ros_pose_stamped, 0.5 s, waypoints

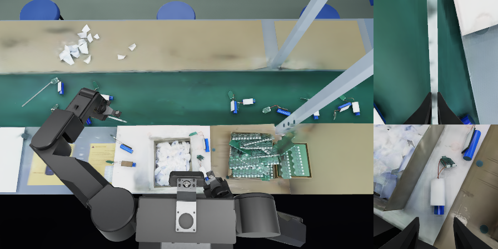R 123 -98 111, 53 29 -80, 48 -88 0, 39. L 440 420 38, -3 0 -100, -96 28 3, 6. Camera 53 -1 1164, 30 1 -95, 3 -100 0
right_pose: {position: {x: 0.1231, y: -0.0977, z: 0.1114}, orientation: {x: -0.919, y: -0.233, z: -0.307, w: 0.079}}
right_gripper: {position: 0.0389}
left_pose: {position: {x: 0.4404, y: 0.4203, z: 0.0382}, orientation: {x: 0.599, y: -0.800, z: -0.009, w: 0.012}}
left_gripper: {position: 0.0062}

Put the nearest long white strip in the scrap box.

right_pose: {position: {x: 0.1231, y: -0.0975, z: 0.1115}, orientation: {x: -0.919, y: -0.234, z: -0.307, w: 0.080}}
right_gripper: {position: 0.0397}
left_pose: {position: {x: 0.4465, y: 0.4229, z: 0.0483}, orientation: {x: 0.599, y: -0.801, z: 0.001, w: 0.002}}
left_gripper: {position: 0.0025}
